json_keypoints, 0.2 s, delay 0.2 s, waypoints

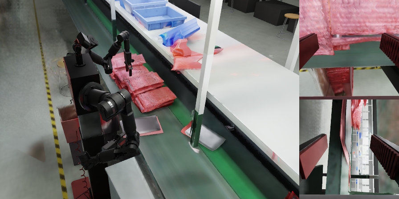R 148 -147 16, 84 54 -5, 5 2 100, 67. L 381 452 176, 2 -3 -100, -2 -100 3, 86. Camera -217 -1515 1303, 31 77 -56, 93 -37 0
{"right": {"points": [47.1, -211.4, 22.5, 146.2, -148.2, -27.4, 150.5, -146.1, 59.4]}, "left": {"points": [379.5, 455.0, 296.3, 380.5, 399.1, 177.7, 382.2, 504.6, 175.0]}}

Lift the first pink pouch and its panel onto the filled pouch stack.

{"right": {"points": [66.0, -202.2, 9.4, 167.0, -139.3, -24.8, 168.6, -138.5, 36.8]}, "left": {"points": [379.7, 455.5, 296.6, 380.8, 399.8, 177.9, 382.4, 505.3, 175.3]}}
